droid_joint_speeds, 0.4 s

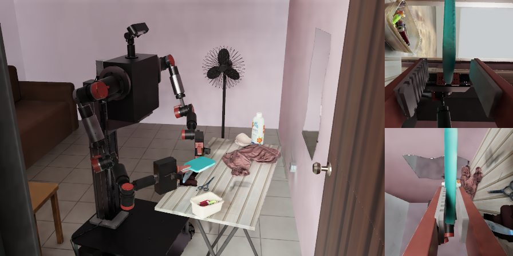R joints 110 -89 -37 -68 73 106 -9, 427 -318 169, 54 84 0, 0 0 -100, 9. L joints -112 -102 164 -58 -18 -13 -92, 441 -195 171, 35 -94 -1, 2 0 100, 40. Camera 950 -1673 888, -32 88 -34, 94 35 0

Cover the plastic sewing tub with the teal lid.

[0.03, 0.07, 0.02, 0.12, -0.02, -0.03, -0.06, 1.00, 0.31, 0.82, -0.07, -1.11, 0.00, 0.24, 0.09, 0.43]
